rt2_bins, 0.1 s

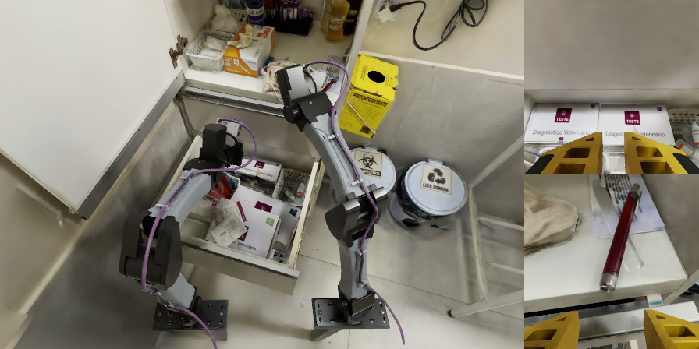R 508 -132 25, 76 -37 -54, -42 -91 2, 37. L 468 103 -106, 81 -25 -52, -30 -95 0, 10. Camera -128 9 590, 56 1 -83, -1 -100 -2

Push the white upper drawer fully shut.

0 130 128 128 127 128 128 157 143 118 124 127 122 126 255
